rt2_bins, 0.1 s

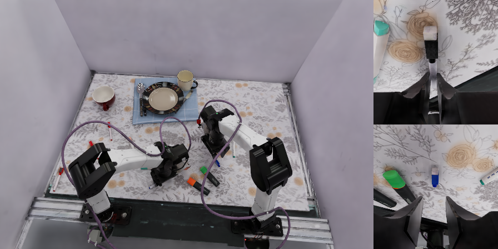R 261 -142 62, -2 -1 -100, 53 -85 0, 32. L 137 110 16, -3 4 -100, -81 -58 0, 9. Camera -132 -20 943, 53 2 -85, 7 -100 1

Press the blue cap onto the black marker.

0 127 128 124 128 128 128 166 128 128 128 128 128 128 186
